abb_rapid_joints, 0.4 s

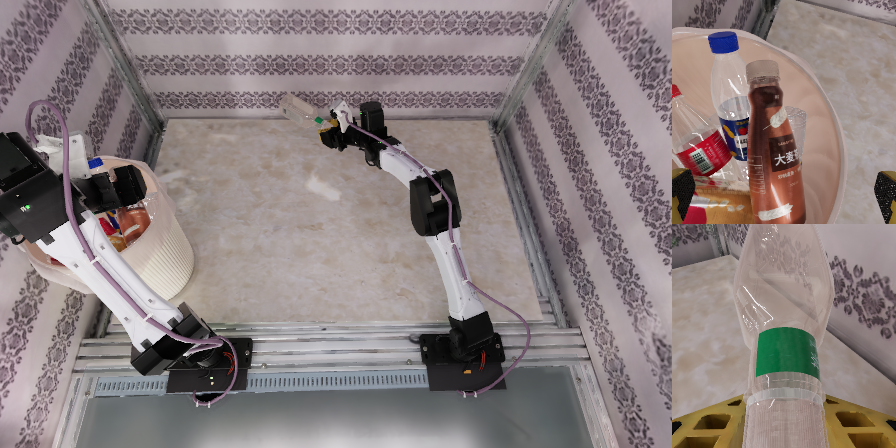R joints 20 151 125 4 -35 -10, 617 25 113, 52 80 -30, 83 -56 -4, 27. L joints 43 71 110 -89 23 19, 216 418 389, 68 13 -72, 26 -96 7, 92. Camera -181 25 950, 49 -3 -87, -3 -100 2
T_ROB_R: MoveAbsJ [20.2,150.7,125.2,4.1,-34.9,-10.3], vmax, fine, tool0;
T_ROB_R: g_MoveTo 27.5;
T_ROB_L: MoveAbsJ [43.0,71.4,109.8,-89.2,22.9,19.3], vmax, fine, tool0;
T_ROB_L: g_MoveTo 92.0;

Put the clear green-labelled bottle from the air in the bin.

T_ROB_R: MoveAbsJ [24.3,137.0,104.0,12.1,-28.9,7.8], vmax, fine, tool0;
T_ROB_R: g_MoveTo 2.6;
T_ROB_L: MoveAbsJ [35.3,67.6,103.5,-87.3,29.6,1.8], vmax, fine, tool0;
T_ROB_L: g_MoveTo 93.0;
